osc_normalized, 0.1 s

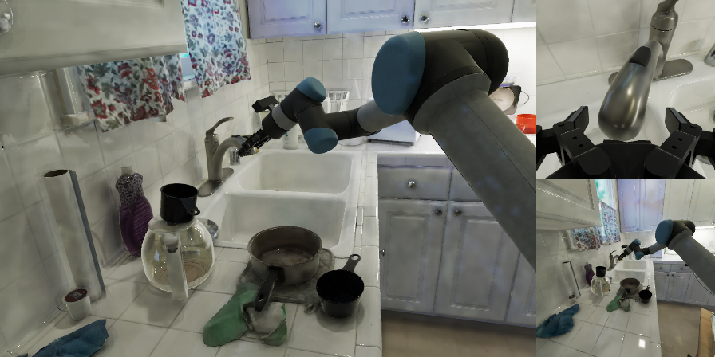R 931 -223 170, 75 13 -64, 17 -99 -1, 85. Camera 170 549 492, 62 -69 -36, -76 -65 -6

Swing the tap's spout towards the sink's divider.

[-0.005, -0.057, 0.000, -0.005, -0.005, -0.022, -1.00]
